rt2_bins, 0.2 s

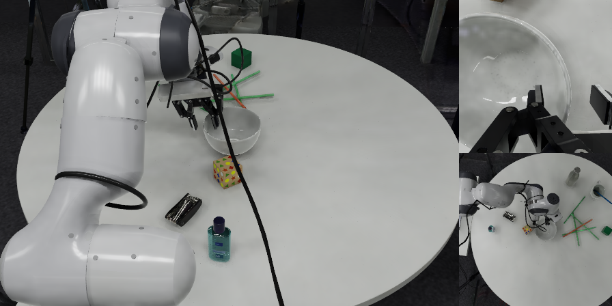R 695 26 65, -1 -23 -97, 0 97 -23, 53. Camera -400 -254 910, 75 15 -64, 19 -98 0

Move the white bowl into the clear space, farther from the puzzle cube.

0 128 128 128 128 128 128 103
